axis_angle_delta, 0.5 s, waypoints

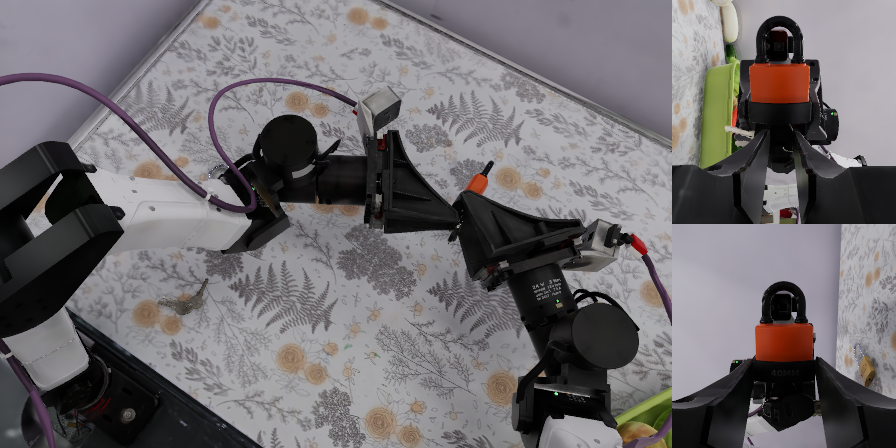R 411 -11 199, 65 76 1, 1 0 -100, 48. L 389 10 199, 50 -87 0, 0 0 100, 21. Camera 139 -6 762, 29 19 -94, 54 -84 0

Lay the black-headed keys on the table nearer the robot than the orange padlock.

right position: -0.1 0.2 0.0; rotation: 0.00 0.44 0.90 1.0; gripper: 0.4
left position: -2.0 0.1 0.0; rotation: 0.04 0.19 -0.98 0.8; gripper: 0.0
